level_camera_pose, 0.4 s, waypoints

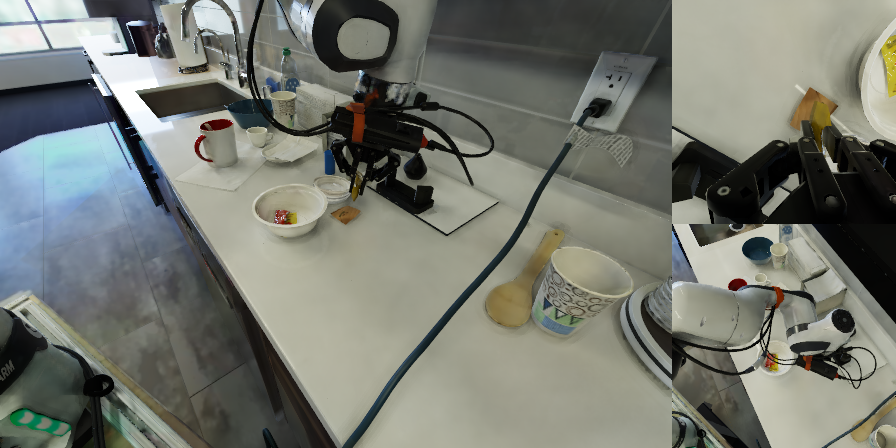R 41 319 517, -16 98 6, -97 -17 20, 13. Camera 404, 0 63 78, 100 1 0
R510580379484598506403483520013

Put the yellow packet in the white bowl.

R508578377483599503404483522000
